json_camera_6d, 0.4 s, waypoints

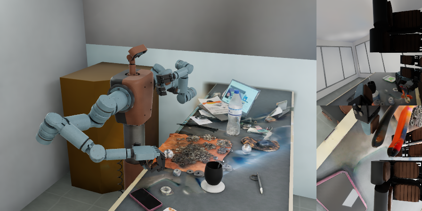R -25 296 1484, 4 93 36, -98 -4 21, 37, tips -69 -72 108, -81 -125 116, -54 -127 111, -14 -82 61, 5 -92 52. L 81 -88 1752, 63 24 -74, -76 0 -65, 78, tips -75 66 113, -90 156 115, -66 167 113, -12 82 61, 8 92 54. Base. Head -6 49. Camera 850, 0 -94 -34
{"right": {"position": [-0.025, 0.296, 1.484], "rotation": [-0.210, 0.358, -0.910, -0.977, -0.041, 0.209], "gripper": 0.037, "thumb": [-0.069, -0.072, 0.108], "index": [-0.081, -0.125, 0.116], "middle": [-0.054, -0.127, 0.111], "ring": [-0.014, -0.082, 0.061], "little": [0.005, -0.092, 0.052]}, "left": {"position": [0.081, -0.088, 1.752], "rotation": [0.154, -0.971, -0.184, -0.759, 0.003, -0.652], "gripper": 0.078, "thumb": [-0.075, 0.066, 0.113], "index": [-0.090, 0.156, 0.115], "middle": [-0.066, 0.167, 0.113], "ring": [-0.012, 0.082, 0.061], "little": [0.008, 0.092, 0.054]}, "base": [0.000, 0.000, 0.000], "head": [-0.098, 0.849]}

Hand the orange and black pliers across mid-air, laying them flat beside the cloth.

{"right": {"position": [-0.036, 0.298, 1.482], "rotation": [-0.209, 0.342, -0.916, -0.977, -0.041, 0.208], "gripper": 0.018, "thumb": [-0.069, -0.072, 0.108], "index": [-0.081, -0.126, 0.117], "middle": [-0.054, -0.128, 0.111], "ring": [-0.014, -0.082, 0.062], "little": [0.005, -0.092, 0.053]}, "left": {"position": [0.081, -0.088, 1.752], "rotation": [0.156, -0.970, -0.185, -0.758, 0.003, -0.652], "gripper": 0.081, "thumb": [-0.074, 0.066, 0.113], "index": [-0.090, 0.155, 0.115], "middle": [-0.066, 0.167, 0.113], "ring": [-0.012, 0.082, 0.061], "little": [0.008, 0.092, 0.054]}, "base": [0.000, 0.000, -0.002], "head": [-0.100, 0.848]}
